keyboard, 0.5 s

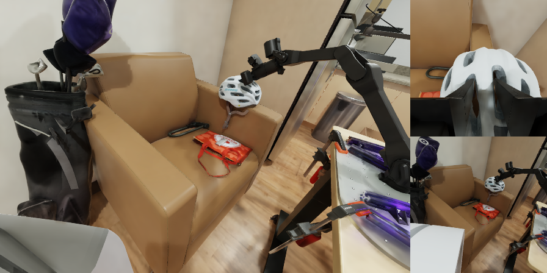R 234 220 851, -51 61 61, 69 -13 71, 30. Camera 343, 8 58 81, 99 -14 0

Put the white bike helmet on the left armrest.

> a1 f5 x30
